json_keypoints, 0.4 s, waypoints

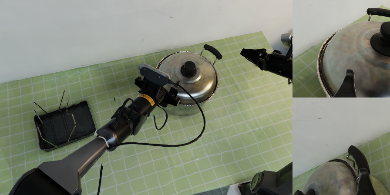R 412 -397 192, 80 49 -34, 8 -65 -75, 41. L 375 -105 201, 62 -68 -40, -73 -69 3, 61. Camera 22 52 831, 44 -11 -89, -24 -97 0
{"right": {"points": [315.8, -456.2, 233.8, 409.5, -377.4, 215.4, 414.1, -417.3, 169.5]}, "left": {"points": [300.1, -23.6, 248.9, 345.1, -132.5, 202.3, 403.9, -76.8, 199.7]}}

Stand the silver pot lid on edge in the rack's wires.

{"right": {"points": [315.5, -456.0, 233.5, 409.2, -377.0, 215.1, 413.9, -417.3, 168.8]}, "left": {"points": [302.7, -48.7, 252.2, 346.1, -161.8, 214.4, 408.2, -107.8, 213.6]}}
